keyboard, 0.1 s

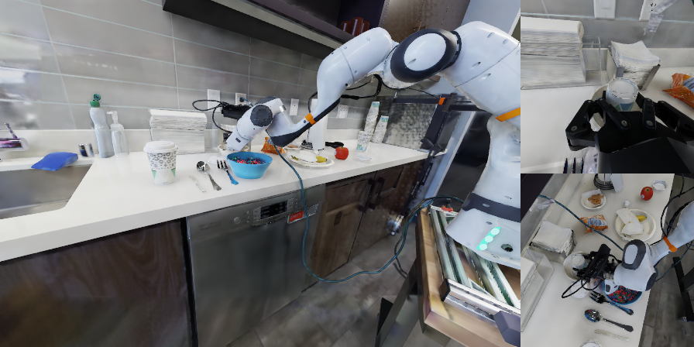R -115 171 862, -36 41 84, 91 -2 41, 68. Camera 259, 3 36 93, 100 -8 0

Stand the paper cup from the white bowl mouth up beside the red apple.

> f2 x1
